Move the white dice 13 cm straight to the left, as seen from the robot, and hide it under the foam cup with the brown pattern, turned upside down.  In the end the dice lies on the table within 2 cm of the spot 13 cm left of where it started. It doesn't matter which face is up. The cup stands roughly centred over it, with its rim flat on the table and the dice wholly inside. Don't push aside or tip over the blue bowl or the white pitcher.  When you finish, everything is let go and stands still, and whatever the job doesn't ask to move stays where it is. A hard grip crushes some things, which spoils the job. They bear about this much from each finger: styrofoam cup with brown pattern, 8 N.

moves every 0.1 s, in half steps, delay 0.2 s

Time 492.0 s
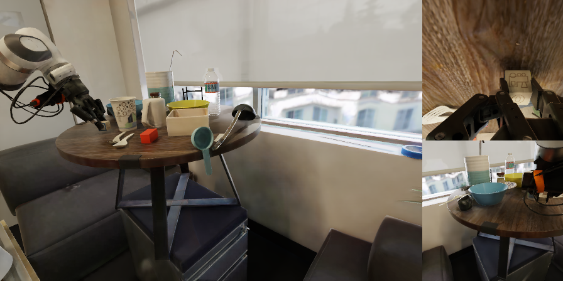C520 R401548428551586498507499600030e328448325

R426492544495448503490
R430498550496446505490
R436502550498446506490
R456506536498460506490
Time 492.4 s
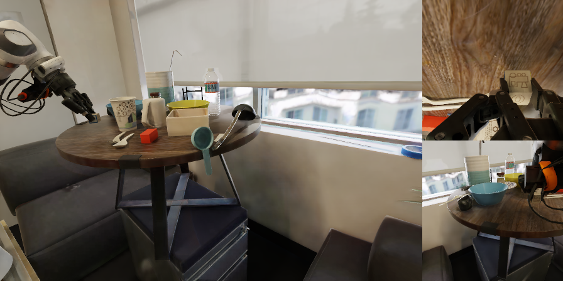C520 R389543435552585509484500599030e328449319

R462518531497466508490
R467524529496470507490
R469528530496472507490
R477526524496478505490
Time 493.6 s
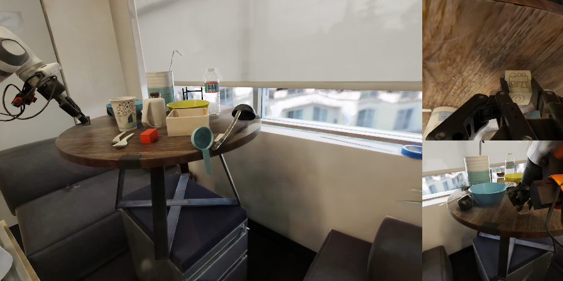C520 R376547444545586523454500589030e332447320

R505518510
R506512508
R506510508
R506510508
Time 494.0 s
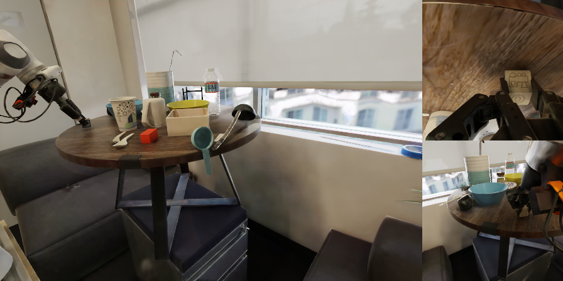C520 R376550444545586523454500589030e332447321

R506510508
R506510506
R503508505
R501504503
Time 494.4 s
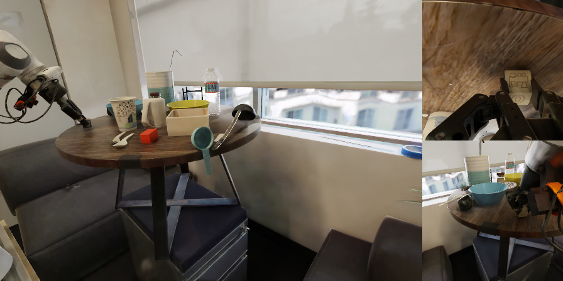C520 R376550444545586523454500589030e332446322

hold
hold
hold
hold
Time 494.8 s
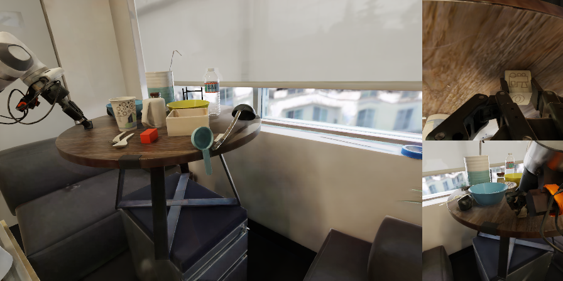C520 R377551445544587523454500589030e333446323

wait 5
R500498500498498499540
R500498500498498499540
R500498500498498499540
R500498500498498499540
R501500498498500499540
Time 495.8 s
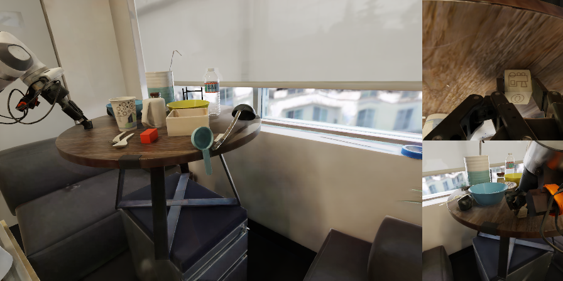C520 R376551445544587524454500589043e333446323

R501500498498500499530
R501500498498500499520
R501500498498500499510
hold
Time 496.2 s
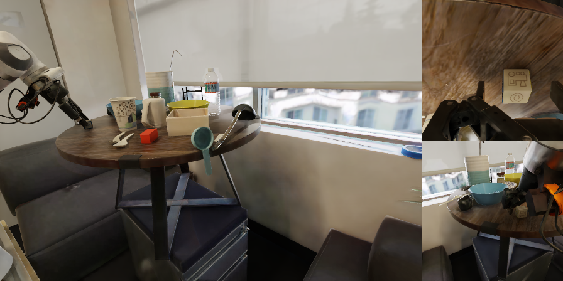C520 R376551445544586524454500589078e333446323

hold
hold
hold
hold
hold
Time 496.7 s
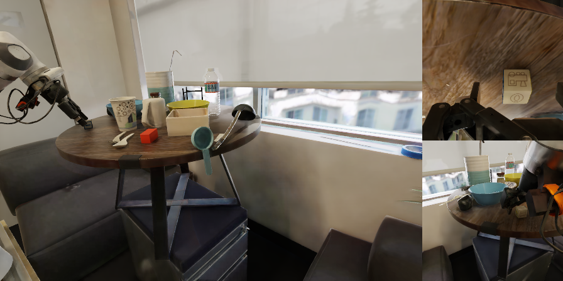C520 R376551445545586523454500589088e333446323

hold
R487468489
R475438481501500498500
R496420469509498486500
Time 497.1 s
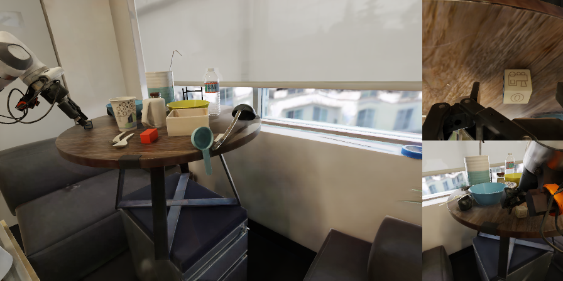C520 R376551445545586523454501589088e333446322

R520416458517498474500
R555432449523500463500
R581450441526500456500
R598462442529500451500
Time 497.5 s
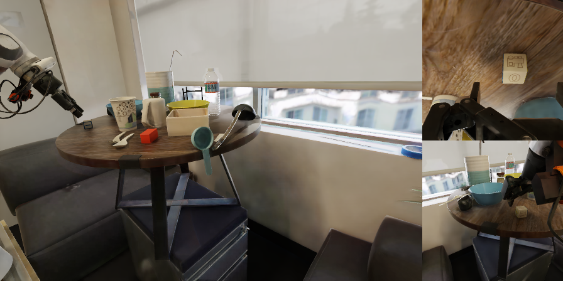C520 R376542443550583525453501588088e330449316

R603470446534500450500
R579480459527500463500
R579482461527502465500
R574482468526500467500
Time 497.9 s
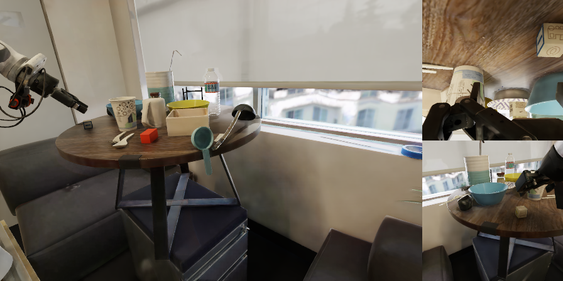C520 R387537437565568532453503588088e318458307

R571484471525500469500
R566488474524500472500
R557488475521498475500
R547488480519498481500
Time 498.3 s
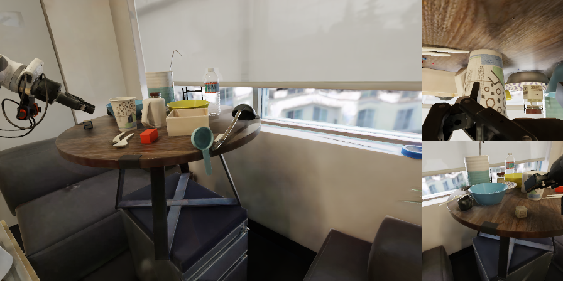C520 R396536433574557536454504589088e309466305

R539488484518498485500
R532490488517496487500
R527490490517496489500
R524492491514496490500
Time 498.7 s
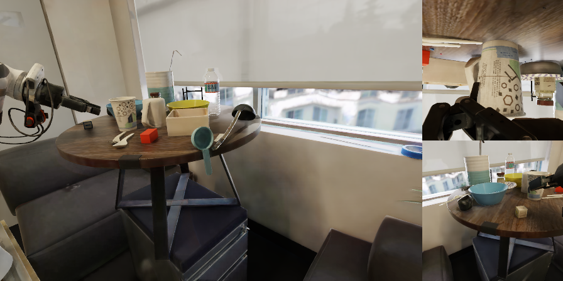C520 R403536430579547538455504589088e302474306

R524492491514498490500
R522492493514496490500
R516490495513496494500
R510492495512496496500
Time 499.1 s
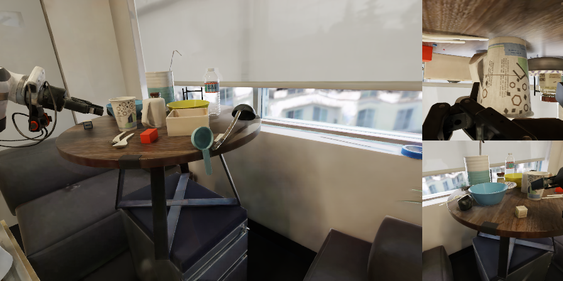C520 R406536428582542540455504589088e298478308

R505492497511496499500
R503494499510496501500
R502494501510496501500
R502494501510496501500
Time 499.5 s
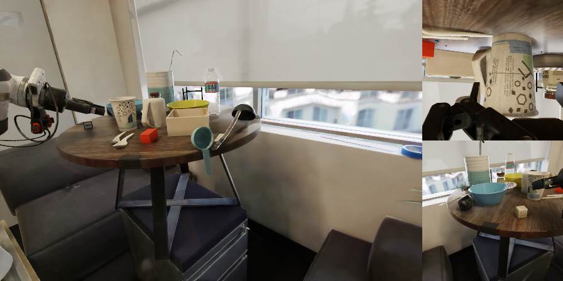C520 R408536428583539540455504589088e297480309

R503494499508496501500
R503494499506498500500
R501494498
R500496500
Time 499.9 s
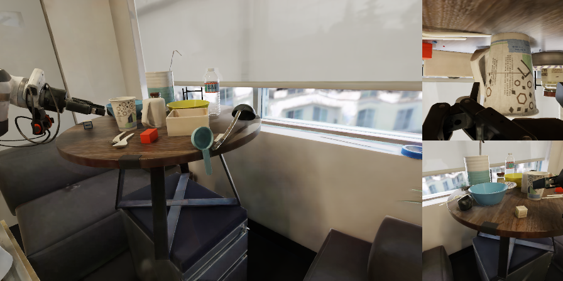C520 R408536428582538542454502589088e296481309

hold
hold
hold
hold
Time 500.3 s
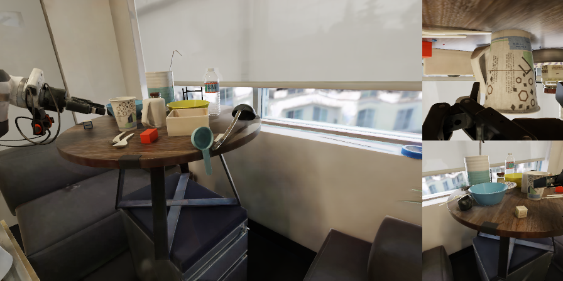C520 R408535428582537543454500589088e296482309

R517508512
R537512521
R538514519
R545518524
R538518530
R533518534
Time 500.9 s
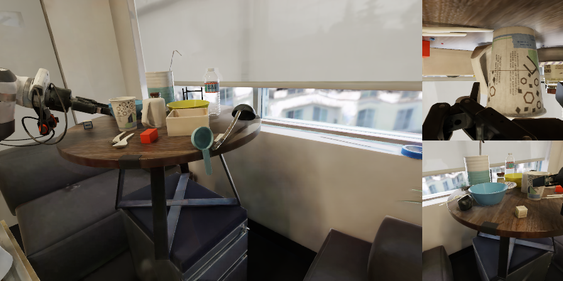C520 R413535428582537544453499588088e294482317

R523516531
R518514529
R514514528
R512516527
